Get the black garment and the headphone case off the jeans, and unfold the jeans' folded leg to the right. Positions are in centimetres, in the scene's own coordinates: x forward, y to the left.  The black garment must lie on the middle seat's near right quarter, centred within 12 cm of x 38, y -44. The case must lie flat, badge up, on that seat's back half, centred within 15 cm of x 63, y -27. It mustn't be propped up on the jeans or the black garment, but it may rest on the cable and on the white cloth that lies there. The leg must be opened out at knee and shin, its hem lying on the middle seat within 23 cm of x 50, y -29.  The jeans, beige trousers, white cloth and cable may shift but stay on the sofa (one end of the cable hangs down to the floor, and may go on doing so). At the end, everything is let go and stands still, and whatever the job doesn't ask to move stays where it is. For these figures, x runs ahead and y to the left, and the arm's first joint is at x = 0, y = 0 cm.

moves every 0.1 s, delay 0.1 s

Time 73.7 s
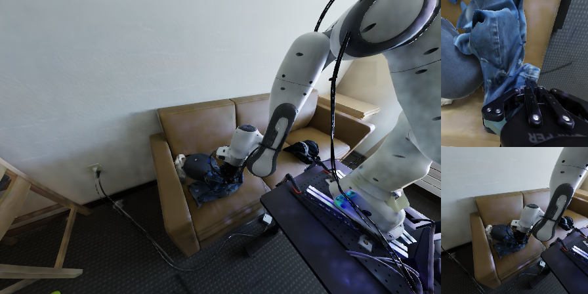C542 R511653344482598490553502415008e576494345

R498503500
R498503500
R498502500
R498502500
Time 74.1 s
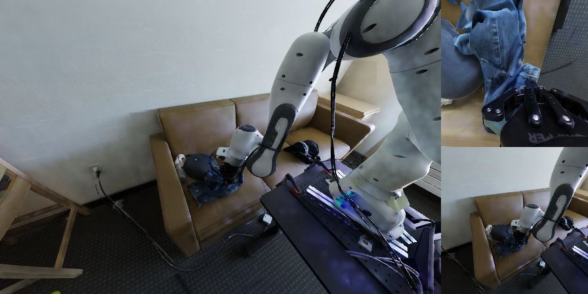C542 R511653344482598490553502415008e576494345

R498502500
R512487510496501504493
R526471520492501508493
R542457529489501511493
R552448534488500512493
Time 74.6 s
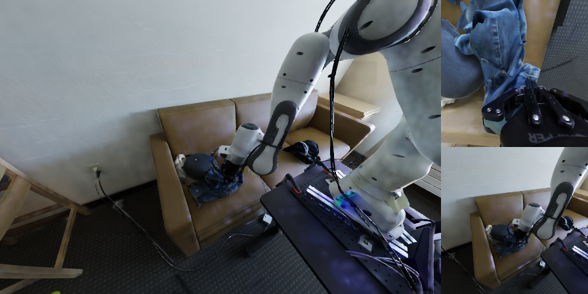C542 R513649347476596485551500414008e584493353

R545454527491499509493
R542460520493499508493
R539466512494498506493
R539468509493497506493
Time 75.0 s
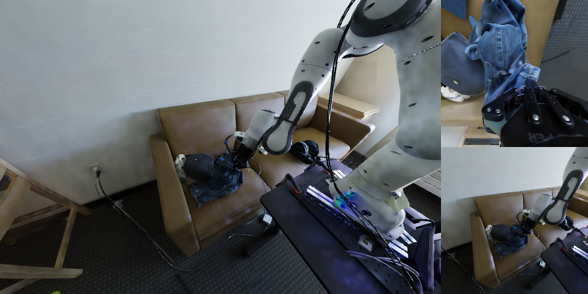C542 R525639358466591478549497413008e607489371

R532474506495497504493
R536478511495497503493
R538482513495498503493
R542483515494498504493
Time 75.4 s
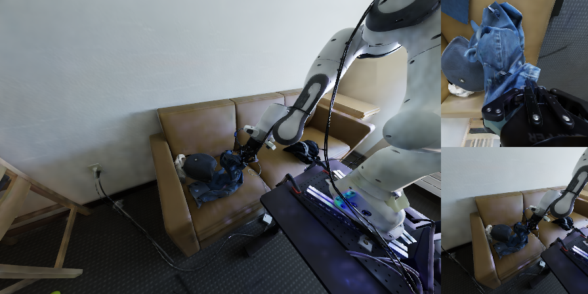C542 R535633363461588474549496413008e625488376

R534486511495498503493
R535488512494498504493
R535489513494497505493
R538489515493497505493
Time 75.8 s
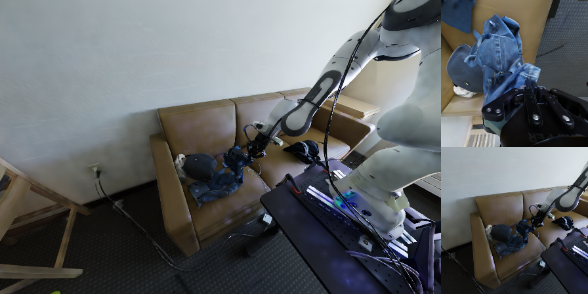C542 R545630368459586470549493413008e642489378

R531490512495498505493
R532493513495498505493
R534495513495498505493
R538496515495498505493
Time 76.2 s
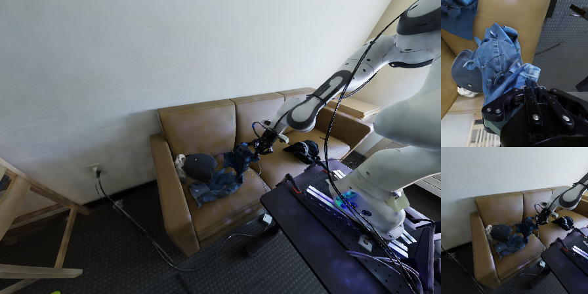C542 R555630374455583466549491413008e658492377

R531496513496498505493
R532499516497498505493
R533502517497498505493
R537504520497498504493
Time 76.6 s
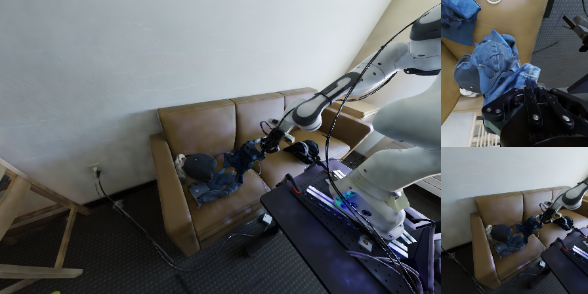C542 R566630378452579463549489413008e671495374

R530503517497498503493
R532506518497498504493
R535510518497498504493
R540513520497498504493
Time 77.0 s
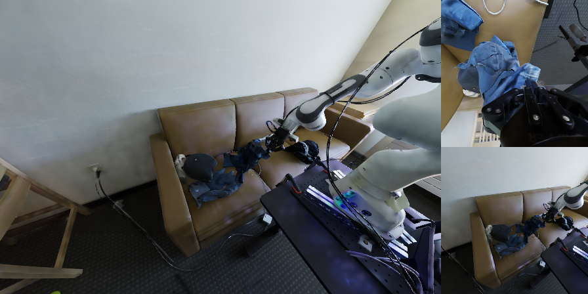C542 R575632383449577461549488413008e680499371

R533511517497498503493
R534513516497498503493
R535515516498498503493
R540518518498498503493
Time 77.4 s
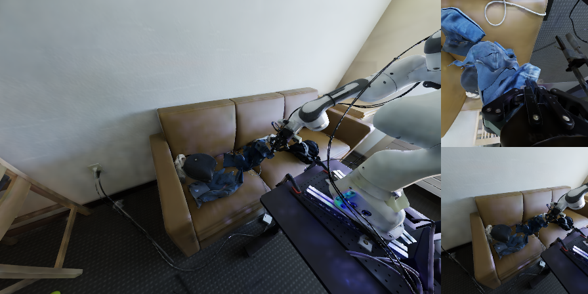C542 R584636388447574460549488413008e687504369

R533514514498498502493
R534517514
R535520513
R540524514
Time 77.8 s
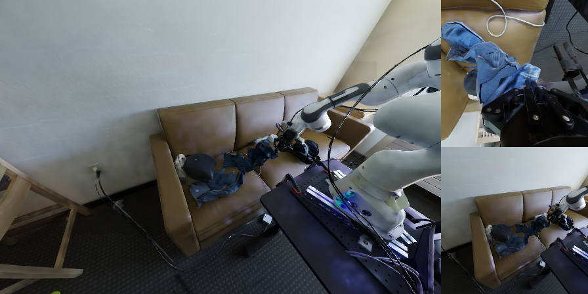C542 R593642393445573459548488413008e691508367

R533519511
R535520512
R537521512
R542524514
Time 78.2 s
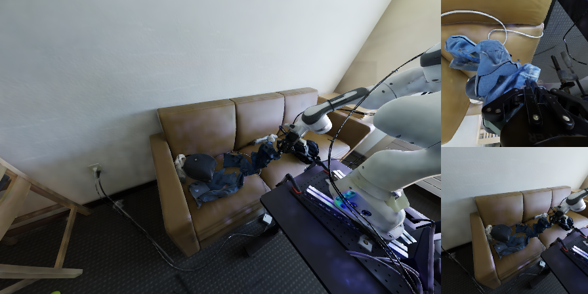C542 R602648397445573459548487413008e693512367

R536519511
R539518511500498501493
R542517512500498502493
R544516513500498502493
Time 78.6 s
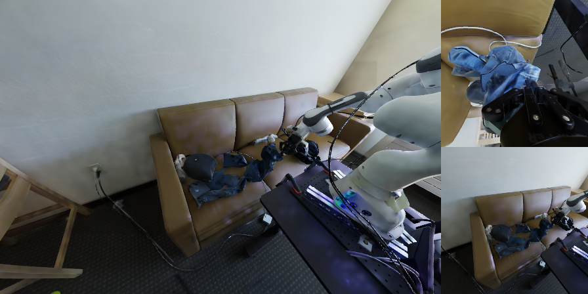C542 R610654400444572459549488413008e695516366

R550515516499498503493
R554515517499499504493
R546511515499499504493
R548510515499499505493
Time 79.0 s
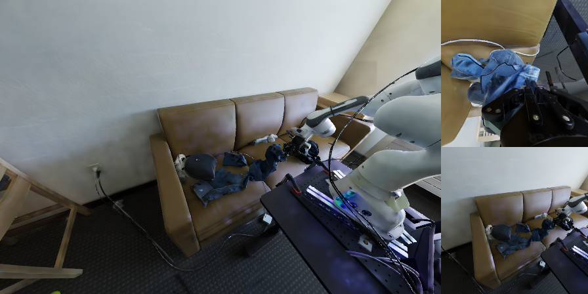C542 R621659404442570458549490414008e699521364

R549508515499500506493
R543506513499500505493
R547506515499500505493
R550507515498500506493
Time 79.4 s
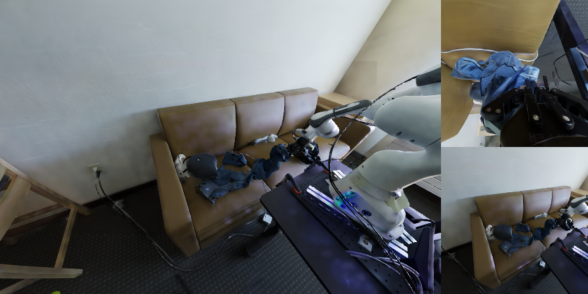C542 R631662407438567459550492414008e702527362

R544505513498500505493
R546508515499500506493
R547511516499500508493
R545516516500500509493
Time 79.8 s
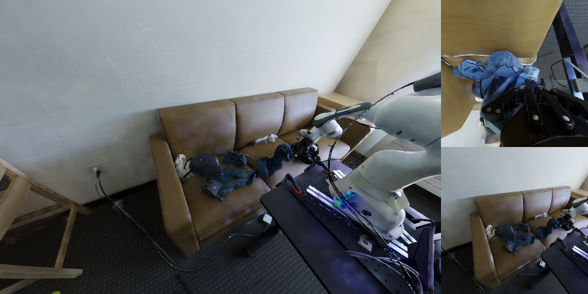C542 R640665411435564458550495414008e703533361

R543520516500501509493
R533516512500501507493
R528517509500501506493
R525516507500500506493
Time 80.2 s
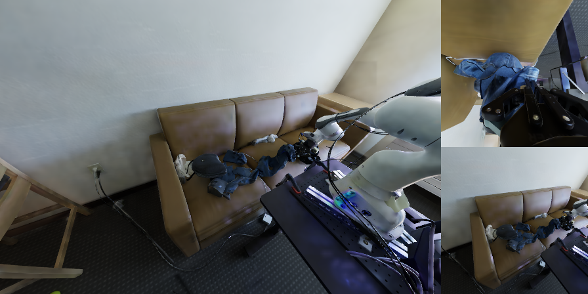C542 R648671415430559460549500413008e703541361

R525515507500499505493e492521507
R523510505500499504493e492514508
R523509505
R522507504500499501493
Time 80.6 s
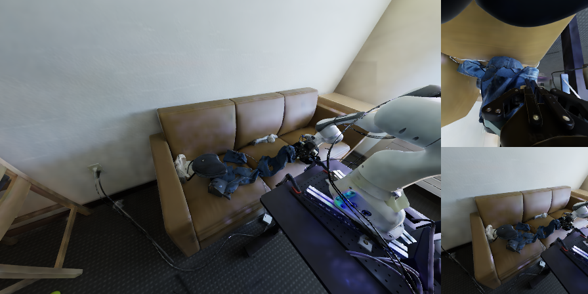C542 R650675416427556462549504413008e701547362

R522506504500499501493
R522506503
R522506502499499502493
R523506502
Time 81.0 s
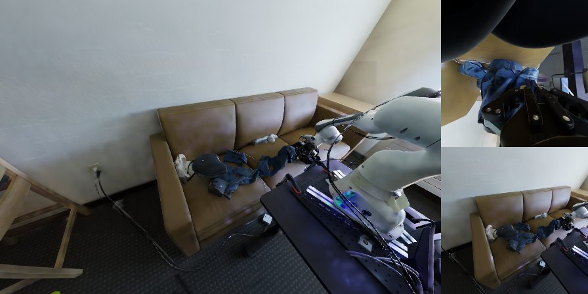C542 R651678417426555462549506413008e700550363

R522506501499499502493
R521504501
R520503500e496504504
R519503500e497502503
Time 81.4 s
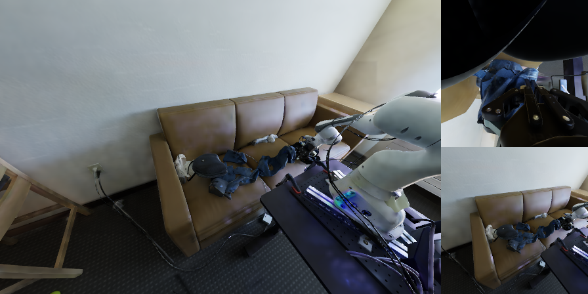C542 R652678418425554462550508414008e699552364

R519503499
R519503497498500498493
R518502497498500498493
R516501498
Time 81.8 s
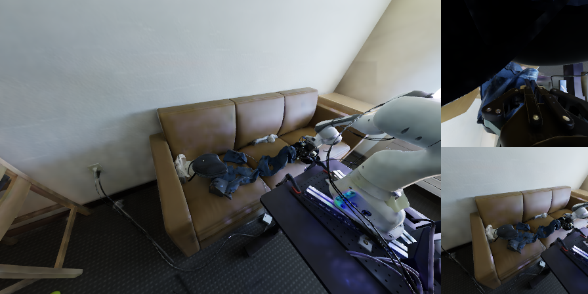C542 R653679418425554461550507414008e698552364

R513500499
R510500498
R507500498
R505500497
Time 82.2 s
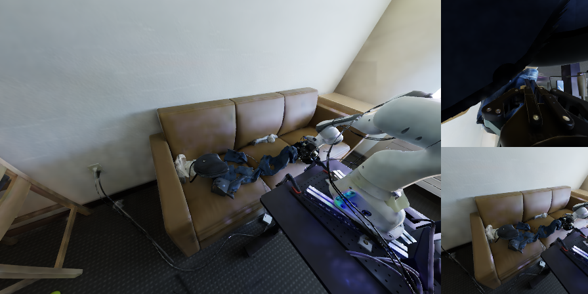C542 R656679418425554461550507413008e698552364

R504500498
R504500498
R503500498
R503500498
R503500498
R503499498
R503499498
R503499498
R502499498
R502499498
R502499498
R502499498
R502499498499500500528
R502499498499500500528
